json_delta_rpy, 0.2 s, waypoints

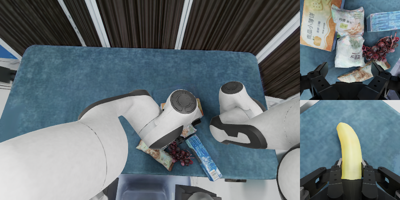R 345 -387 44, -26 -37 -89, -77 63 -3, 32. L 309 -86 140, 0 0 -100, -87 -50 0, 85. Camera 145 -21 868, 37 5 -93, 11 -99 -1

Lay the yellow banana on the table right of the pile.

{"right": {"position": {"x": 1.5, "y": -0.7, "z": -1.2}, "rotation": {"roll": -0.2, "pitch": -0.1, "yaw": 0.0}, "grip": 0.25}, "left": {"position": {"x": 0.5, "y": -0.9, "z": -2.1}, "rotation": {"roll": 0.1, "pitch": 0.2, "yaw": 0.1}}}
